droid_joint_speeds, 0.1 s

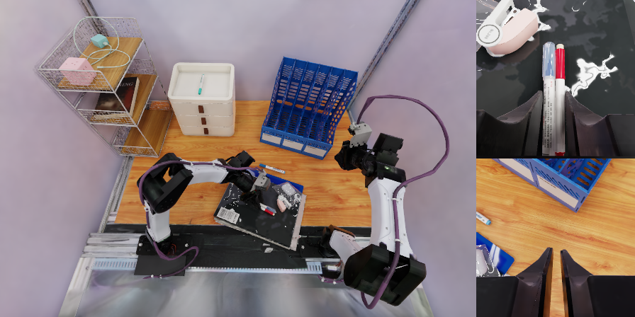R joints -21 59 51 -33 -29 -23, 294 -349 195, 79 21 -58, 25 -97 0, 9. L joints -48 111 61 -13 61 45, 152 -66 54, -50 -76 -42, -87 45 23, 21. Camera -114 11 860, 51 2 -86, 2 -100 -1

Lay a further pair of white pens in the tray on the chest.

[0.00, 0.00, 0.00, 0.00, 0.00, 0.00, 0.91, 0.01, -0.07, -0.04, 0.14, 0.05, -0.06, 1.00]
